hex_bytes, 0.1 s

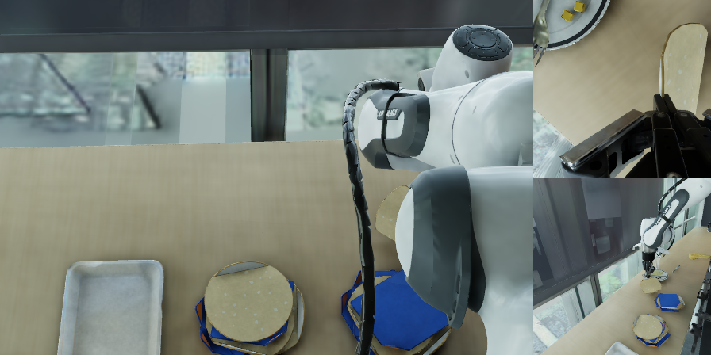R 250 1108 673, 0 100 0, -59 0 -81, 3. Camera 1211, 0 85 53, 100 0 0

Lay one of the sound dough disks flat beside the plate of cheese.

8007FD804800800800F75
